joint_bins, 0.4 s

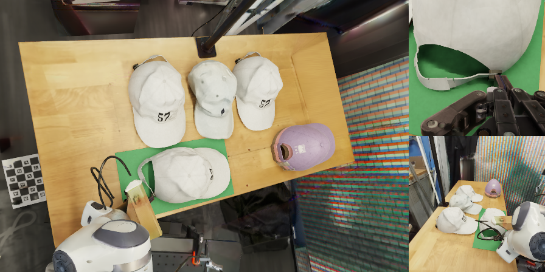R joints 9 7 30 -157 -70 132 -21, 325 116 35, 36 -55 -75, -84 -55 -1, 0. Camera 383 292 886, 19 -35 -92, 15 -91 38

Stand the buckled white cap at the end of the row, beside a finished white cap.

129 127 128 128 129 128 128 0
